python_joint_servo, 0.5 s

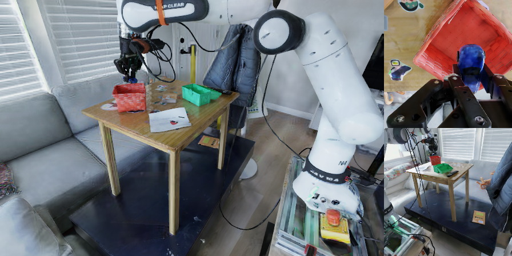R joints 7 37 4 -58 -7 108 15, 782 118 131, 22 -2 -98, 6 100 -1, 30. Camera 141 687 375, 43 -74 -51, -86 -51 2
arm.servo_j([0.130, 0.650, 0.065, -1.016, -0.114, 1.887, 0.267])
arm.gripper.move(0.030)

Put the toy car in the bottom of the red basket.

arm.servo_j([0.116, 0.726, 0.083, -1.083, -0.111, 2.017, 0.191])
arm.gripper.move(0.000)
